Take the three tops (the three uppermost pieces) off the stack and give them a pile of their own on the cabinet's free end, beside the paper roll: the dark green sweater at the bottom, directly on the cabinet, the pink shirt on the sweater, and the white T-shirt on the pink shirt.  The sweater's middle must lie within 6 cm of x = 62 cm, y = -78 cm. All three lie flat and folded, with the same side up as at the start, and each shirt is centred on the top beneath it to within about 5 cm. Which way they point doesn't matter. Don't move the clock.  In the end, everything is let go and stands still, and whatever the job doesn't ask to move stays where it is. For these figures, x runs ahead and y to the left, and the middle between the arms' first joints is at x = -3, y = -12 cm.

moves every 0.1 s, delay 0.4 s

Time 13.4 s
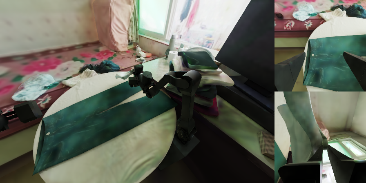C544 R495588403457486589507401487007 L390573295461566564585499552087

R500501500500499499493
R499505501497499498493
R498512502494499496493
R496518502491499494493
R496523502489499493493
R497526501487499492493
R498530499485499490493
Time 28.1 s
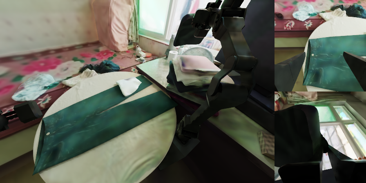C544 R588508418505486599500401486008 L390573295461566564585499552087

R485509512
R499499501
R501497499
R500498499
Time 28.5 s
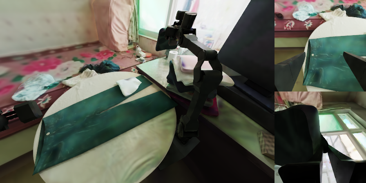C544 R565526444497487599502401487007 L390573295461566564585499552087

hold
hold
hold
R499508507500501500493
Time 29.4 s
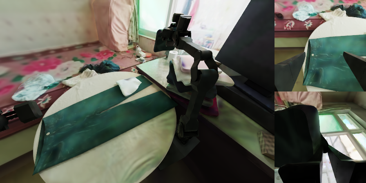C544 R564528447501485599501401485007 L390573295461566564585499552087

R483555516497508499493
R493522505499503500493
hold
R501496500
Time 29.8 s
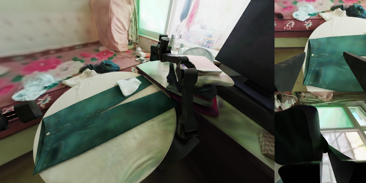C544 R554569465519494598497400494007 L390573295461566564585499552087

hold
hold
hold
R499506498497500501493
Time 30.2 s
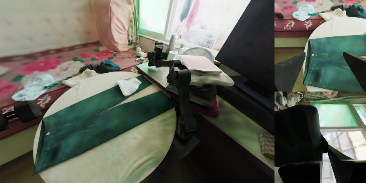C544 R553571466520493598496400494007 L390573295461566564585499552087

R496522494490499502493
R492540486481498503493
R491554478475498504493
R492558470474499505493
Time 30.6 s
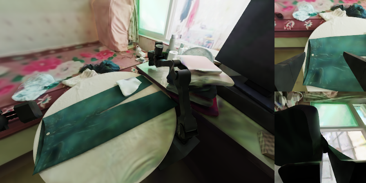C544 R553573465520496598497400497007 L390573295461566564585499552087

R494559470475500503493
R497542478482500502493
R500517490492501500493
R501503497
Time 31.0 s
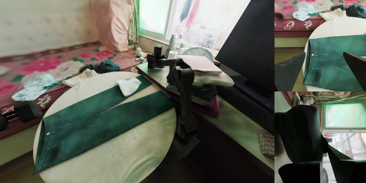C544 R550586457518522596503402521007 L390573295461566564585499552087

R501502500
R501503500
R501503500
R501503499
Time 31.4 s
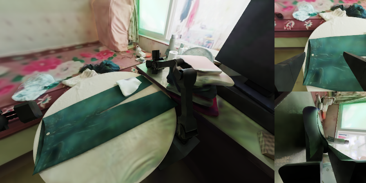C544 R548597451518537591505407537007 L390573295461566564585499552087

R501503500
hold
hold
hold
hold
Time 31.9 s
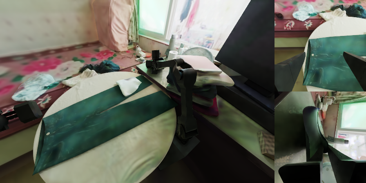C544 R548597451518537591505407537007 L390573295461566564585499552087

R500505501498500501493
R499518503493501503493
R500533505486503504493
R500543504481505504493
R501545500480507504493
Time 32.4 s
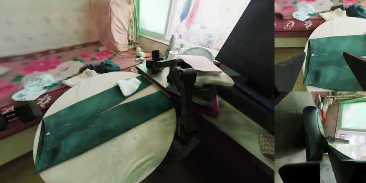C544 R549598451518538591505407538007 L390574295461566564585499552087

R502538497483507504493
R502525496488505502493
R502510498495502501493
R502503499
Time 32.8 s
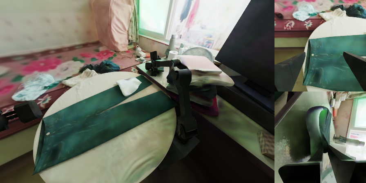C544 R549615452521561577514421559007 L390574295461566564585499552087

R501503500
R501502500
hold
hold
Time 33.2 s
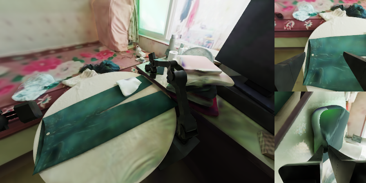C544 R549619451522566572517425564007 L390574295461566564585499552087

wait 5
R500498498500500500527
R500497497500500500527
R498494494500500500523
R496490492
R498492494
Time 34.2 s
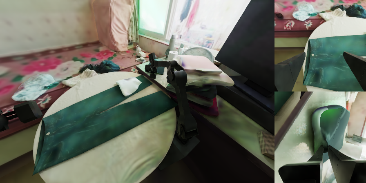C544 R549619450523566571517425564021 L390574295461566564585499552087

R499497498
hold
hold
hold
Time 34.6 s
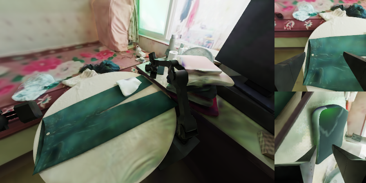C544 R549616448523566571517425564034 L390574295461566564585499552087

R498499500
R501493498
R506475493500497500500
R514453484499495500500
R522435472498493500500
R525423460499491501500
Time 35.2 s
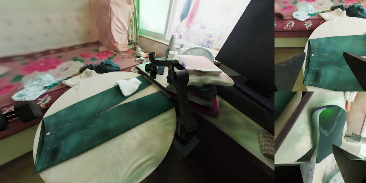C544 R549614448523566571517425564034 L390574295461566564585499552087

R525418448500489501500
R524420437500489500500
R521428429500489500500
R517438428501490500500
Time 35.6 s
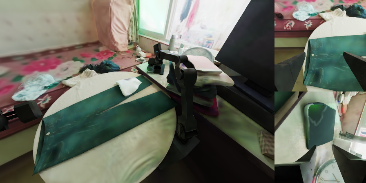C544 R558587436514567572511426567034 L390574295461566564585499552087

R512452434502491500500
R508467447501493500500
R504481466501495500500
R501493486
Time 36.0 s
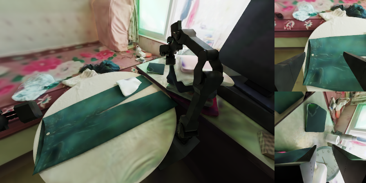C544 R565561412504567574503426567034 L390574295461566564585499552087

R499499497
hold
hold
hold
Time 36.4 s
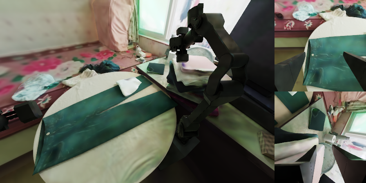C544 R567551397499566575498425566034 L390574295461566564585499552087

hold
R505500497499501500500
R517499488499502499500
R531499475499503499500
R541501463499505500500
R543504453499506500500
R541505446500506500500
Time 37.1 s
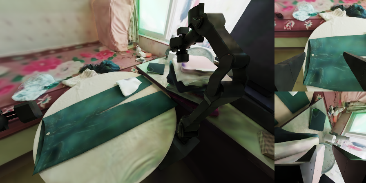C544 R569551395501567575500425567034 L390574295461566564585499552087

R535507442500507500500
R526508444500507500500
R516509449501506500500
R510509458501505500500
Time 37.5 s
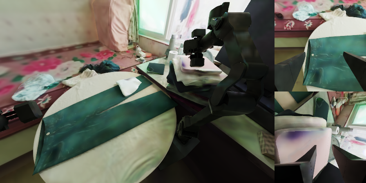C544 R588552374507567574505426567034 L390574295461566564585499552087

R505508469501504500500
R501505482501503500500
R500502493
R500500498
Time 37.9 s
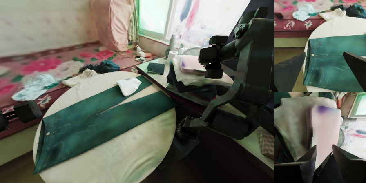C544 R594555354513566574511425565034 L390574295461566564585499552087

hold
hold
hold
R500504503499500500500
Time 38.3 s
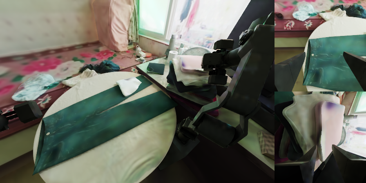C544 R594556351515566574512425564034 L390574295461566564585499552087

R500508506
R500509507498500500500
R501508507
R501508506498500500500
R501508505
R500506504499499500500
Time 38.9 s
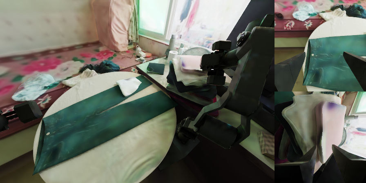C544 R594559353515567573512426566034 L390574295461566564585499552087

R500505505
R501504506499500500500
R501504506498500501500
R501504505
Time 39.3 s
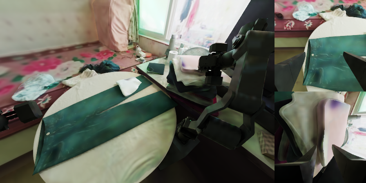C544 R594561355514568572512427567034 L390574295461566564585499552087

R501503504
R500502504
R500502502
R501502503
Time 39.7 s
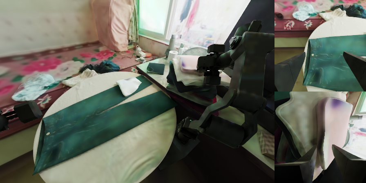C544 R595563357514569571512428568034 L390574295461566564585499552087

R501502504499500500500
R501501504
R501501504
R501501504499500500500
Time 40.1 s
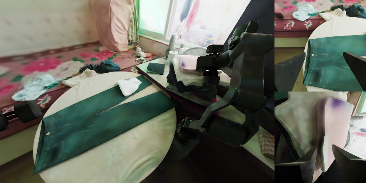C544 R595563358514569571512428568034 L390574295461566564585499552087

R501501505
R501501505
R501500504
hold
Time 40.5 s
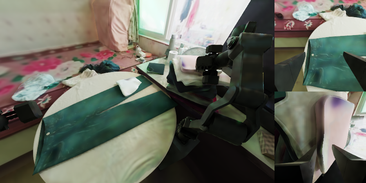C544 R595564360514570570512429569034 L390574295461566564585499552087

hold
hold
hold
R500500500499500500466
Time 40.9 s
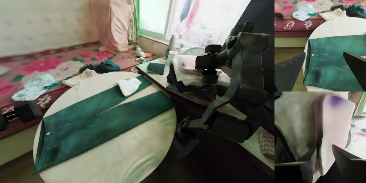C544 R595564361514570570512429569034 L390574295461566564585499552087

R500500500499500500466
R500500500500500500482
R500500500500500500493
R500500500500500501493
R500500500500500500493
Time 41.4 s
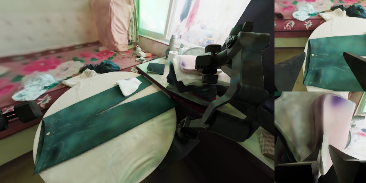C544 R595564361514571569512429570008 L390574295461566564585499552087

hold
hold
hold
hold
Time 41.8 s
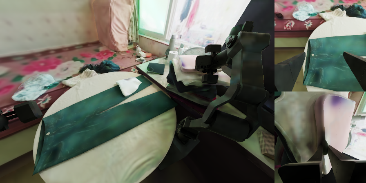C544 R596564361513571569512429570008 L390574295461566564585499552087

R501496502502500500493
R503487508507501499493
R506474516514502497493
R509460522520503496493
R510448524525502495493
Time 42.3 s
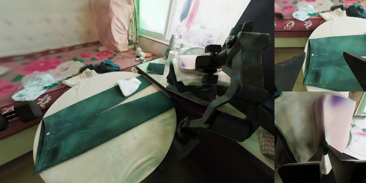C544 R596563362514569571512428568008 L390574295461566564585499552087

R508438523528502495493
R505433518530501495493
R501429512531500495493
R498430505529498494493
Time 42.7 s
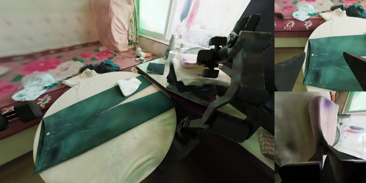C544 R599547371520546587509411545008 L390574295461566564585499552087

R494434500526497494493
R492444495522497495493
R493457493518498497493
R496474495511499498493
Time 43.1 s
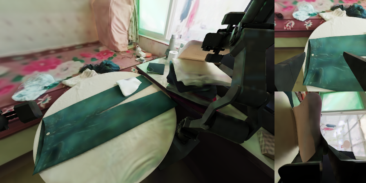C544 R601523376522511597503401510008 L390574295461566564585499552087

R498489498505499499493
R499498499
hold
hold
